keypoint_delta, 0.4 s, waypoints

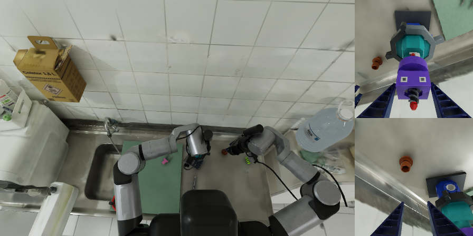R 268 1008 369, -21 96 19, -68 -1 -73, 39. L 102 965 366, 12 97 23, -87 -1 50, 57. Camera 1170, -1 88 48, 100 1 0

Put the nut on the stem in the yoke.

R505585508533501497504501519 L500500500496499502504500498
